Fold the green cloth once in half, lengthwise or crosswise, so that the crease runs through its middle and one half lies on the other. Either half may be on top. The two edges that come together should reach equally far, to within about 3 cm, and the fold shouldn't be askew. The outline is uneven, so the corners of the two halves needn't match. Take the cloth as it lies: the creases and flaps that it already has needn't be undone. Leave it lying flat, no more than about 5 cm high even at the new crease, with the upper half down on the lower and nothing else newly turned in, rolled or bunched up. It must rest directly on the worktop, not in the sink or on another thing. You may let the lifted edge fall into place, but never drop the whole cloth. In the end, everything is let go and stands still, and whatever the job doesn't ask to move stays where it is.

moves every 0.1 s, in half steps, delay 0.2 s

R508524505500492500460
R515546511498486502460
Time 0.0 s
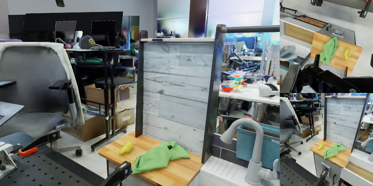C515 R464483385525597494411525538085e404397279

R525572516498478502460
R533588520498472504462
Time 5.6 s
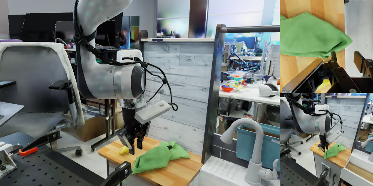C515 R502599409506600505432508427034e471445343

R504500506
hold
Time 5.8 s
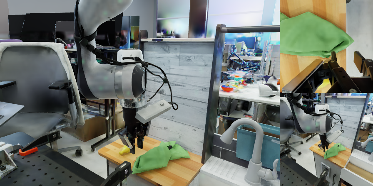C515 R503599409506600506433508427034e472445342

hold
hold
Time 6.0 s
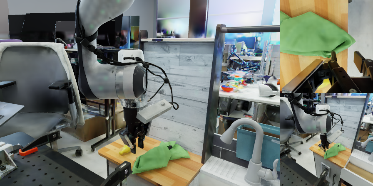C515 R503599410506600506433509426034e472445342

hold
hold
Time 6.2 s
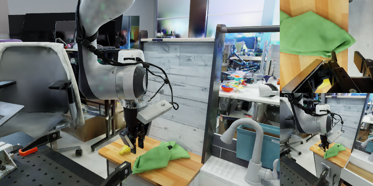C515 R503599410506600507433509426034e472445342

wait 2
R500516498
R500534498
R500548498
R502554500
R506552500
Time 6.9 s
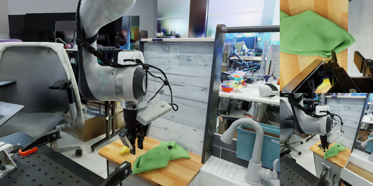C515 R502601410505600507433509426034e473447342

R508538501
R508530503
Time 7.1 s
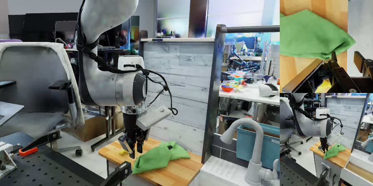C515 R502605409505600507433508426034e473450343

R508524503
R506522504
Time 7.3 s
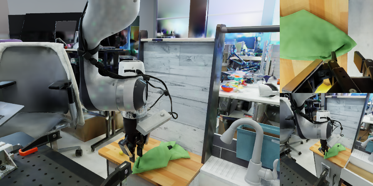C515 R502608409504600507433508426034e474452344

R506520504
R506520502
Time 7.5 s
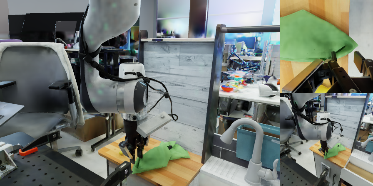C515 R502610409504600507433508426034e474454344

R506520502
R506516502
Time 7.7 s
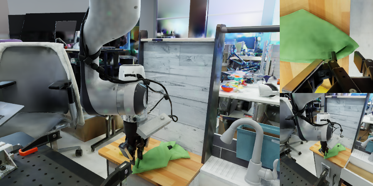C515 R502611410504600507433508426034e474455344

R506514502
R506508500
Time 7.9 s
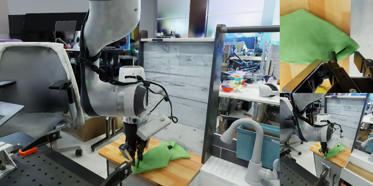C515 R502612410504600507433508426034e474456345

R506506500
R506504500
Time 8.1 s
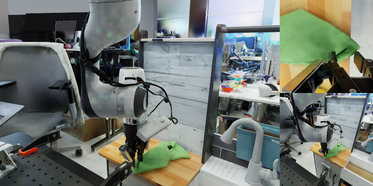C515 R502613410504600507433508426034e475457345

R504502500
R504502500
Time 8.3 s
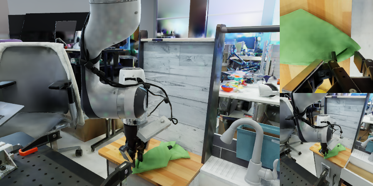C515 R502613410504600507433508426034e475457345

R504502500
hold
hold
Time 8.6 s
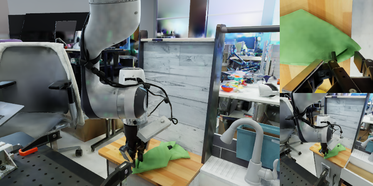C515 R503613410505600507434509426034e474457345

hold
hold
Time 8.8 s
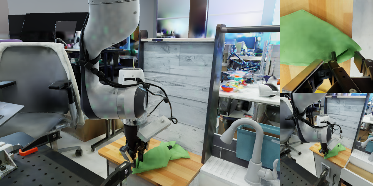C515 R503613410506600507434509425034e474457346

hold
hold
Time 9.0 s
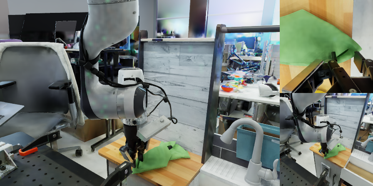C515 R503614410506600507434509426034e473457346

hold
R500500500500500502466
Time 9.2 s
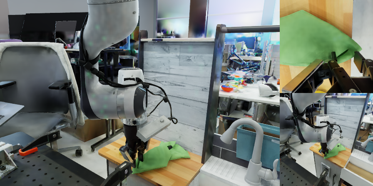C515 R503614410506600507433509426034e473457346

R500500500500500502466
R500500500500500502469
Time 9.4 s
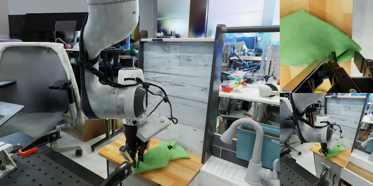C515 R503614410506600507433509426032e473457346

R498500500500500502478
R498500498500500502488
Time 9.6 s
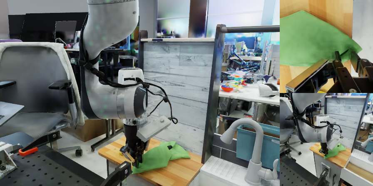C515 R503613410506600507433509426017e473457346

R498500498500500502491
R498500498500500502491
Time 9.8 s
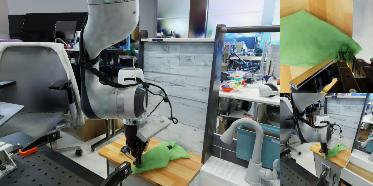C515 R503613410506600507433509426009e473457346

R498500500498500502491
hold
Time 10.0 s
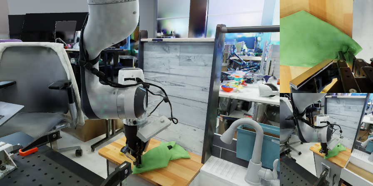C515 R503614410506600507433509426009e473457346

hold
hold
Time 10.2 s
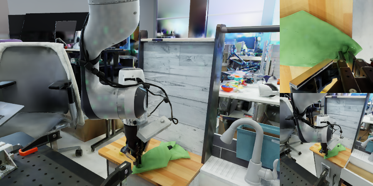C515 R503614410506600507433509427009e474457346

hold
hold
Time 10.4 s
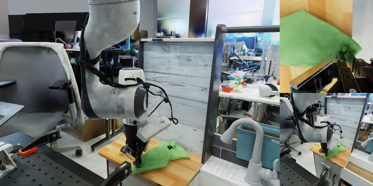C515 R503614410505600507433509427009e474457346

hold
hold
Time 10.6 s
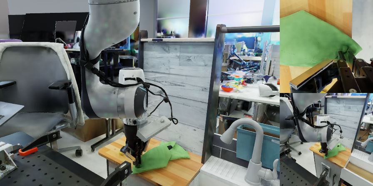C515 R503614410505600506433508427009e474457346

hold
hold
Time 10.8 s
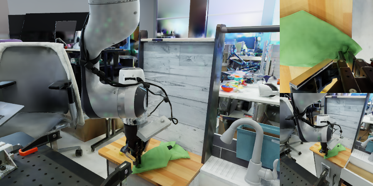C515 R503614410505600506433508426009e474457346

R492490495504500502491
R483482489506500504491
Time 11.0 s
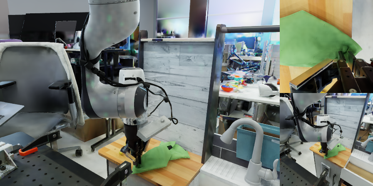C515 R503614410505600506433508426009e474457346

R487474493508502505491
R494466496513502507491
R508440501519506513491
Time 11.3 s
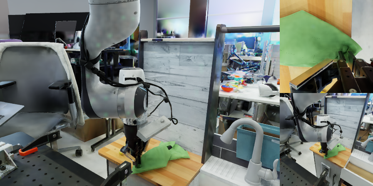C515 R502614410505600506433508426009e474457345

R519418507525510516491
R531400510527516520491
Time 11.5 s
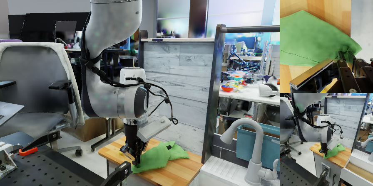C515 R502612410503600509432508427009e476457343

R539392511527520520491
R545396515521522519491
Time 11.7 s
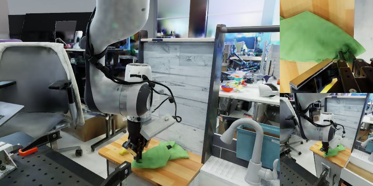C515 R504608412499599515430509429009e480455338

R546404521515522515491
R548420527509520511491
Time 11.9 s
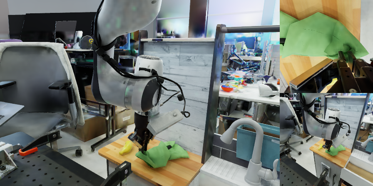C515 R509600414495597523425511434009e485453330

R550434535505516510491
R540454529502512506491
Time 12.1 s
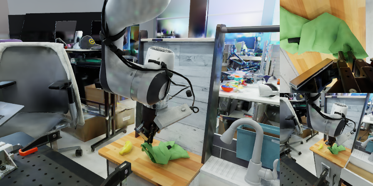C515 R514593416492596528421511440009e488451324

R549472535500510504491
R557488538500508502491
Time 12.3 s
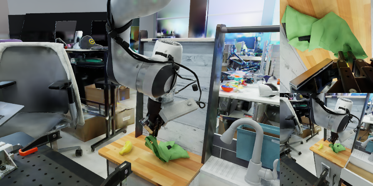C515 R519588418491595530418510443009e488450322

R546498533500506502491
R551520539
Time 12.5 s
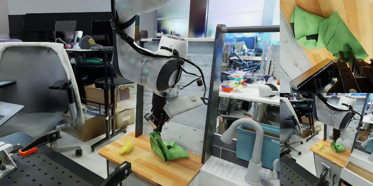C515 R522585420492595530417510445009e489450322

R551538541500504502491
R551556545502508500491
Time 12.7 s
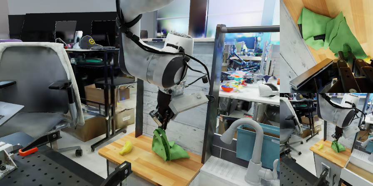C515 R527584422492595530416510447009e489452322

R547564545504510496491
R533554536504508496491
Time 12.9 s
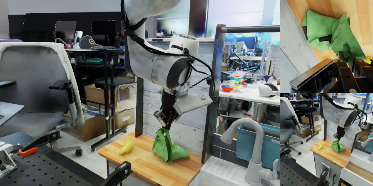C515 R531586424492595530415509448009e490456323

R530550530503508492491
R530542530505510490491
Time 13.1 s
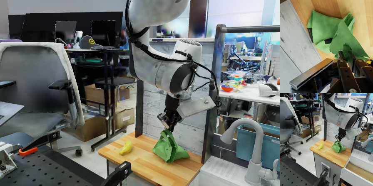C515 R534589426492595532414510450009e490461324

R532536528505512488491
R524528524505510490491
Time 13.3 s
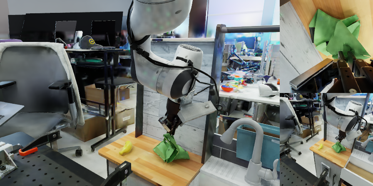C515 R536593427493594533413510451009e490465326

R522522525503514488491
R522516523503516488491
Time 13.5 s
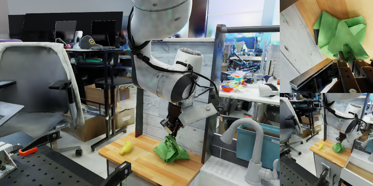C515 R538595429495594534413513453009e490467327

R522512523503516488491
R517510521503516488491
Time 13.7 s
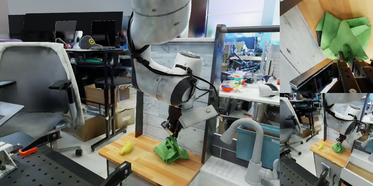C515 R539597429498594535412515454009e490469328

R519510521503516488491
R517512519503516488491
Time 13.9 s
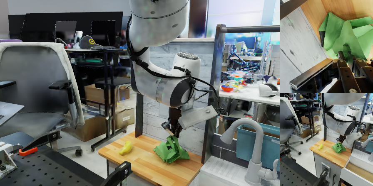C515 R541597430501593536411517457009e489470329

R513514517503516490491
R509514513501512492491
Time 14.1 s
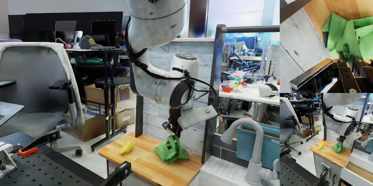C515 R542597431504593536411519460009e488470330

R503514510502508494491
R501512508500506496491
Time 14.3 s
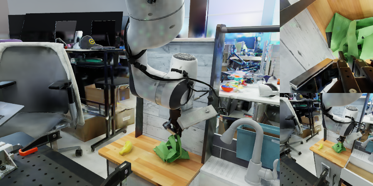C515 R543597432506593537410521462009e488470332

R498512506500506496491
R496512506500506496491
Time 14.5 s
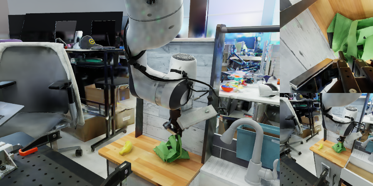C515 R544597432507593537410522463009e488471332

R496512506500506496491
R494510506
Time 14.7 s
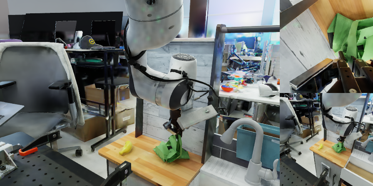C515 R544597432508593537410522463009e487471332

R494510502
R494508500
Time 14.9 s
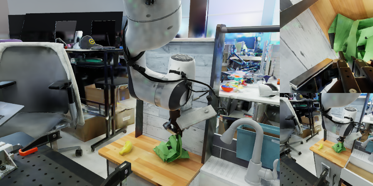C515 R544598433509593537409523464009e487471333

R496506496
R498506496
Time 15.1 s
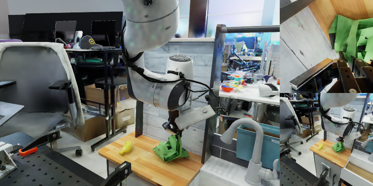C515 R544598434510592537409524465009e486471334

R498504496
R498504496
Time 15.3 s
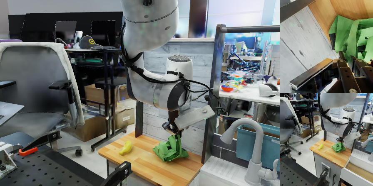C515 R544598434511592537409524465009e486471335

R498502498
hold
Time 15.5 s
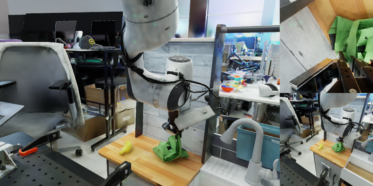C515 R544599433510593536409524465009e486471335

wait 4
R506502502504502496514
R512504505505504492513
